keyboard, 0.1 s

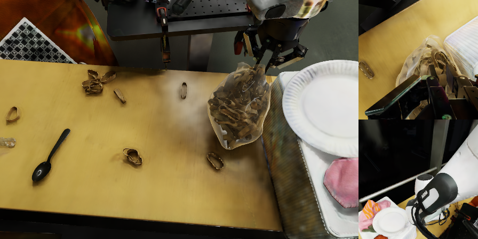R 203 432 367, -1 100 0, 86 1 -52, 20. Camera 596, 1 89 46, 100 -1 0

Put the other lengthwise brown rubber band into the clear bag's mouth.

> x1
